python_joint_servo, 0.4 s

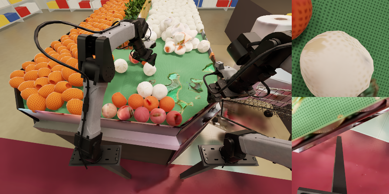R joints 10 58 59 -80 0 -1, 169 -242 135, 19 4 -98, 19 -98 -1, 94. L joints -22 131 125 -60 9 10, 491 51 93, 30 -28 -91, -57 -82 7, 91. Camera -121 36 511, 63 4 -78, 1 -100 -4
right.servo_j([0.183, 1.015, 1.034, -1.389, 0.000, -0.015])
right.gripper.move(0.094)
left.servo_j([-0.388, 2.289, 2.178, -1.054, 0.153, 0.175])
left.gripper.move(0.091)

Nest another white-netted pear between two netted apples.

left.servo_j([-0.403, 2.361, 2.083, -0.885, 0.139, 0.157])
left.gripper.move(0.089)
